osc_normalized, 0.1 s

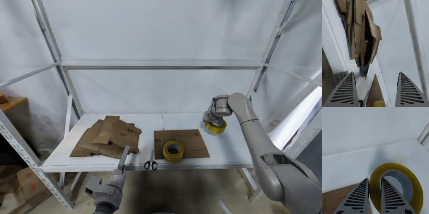R 731 -305 123, 62 -15 -77, -23 -97 1, 34. L 465 198 99, 98 -4 -19, 17 -27 95, 119. Base. Camera 42 25 673, 84 -1 -54, -1 -100 1

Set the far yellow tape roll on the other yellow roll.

[0.003, 0.030, 0.021, -0.002, -0.012, 0.017, 1.00, 0.000, 0.000, 0.000, 0.000, 0.000, 0.000, -0.98, 0.000, 0.000, 0.000]
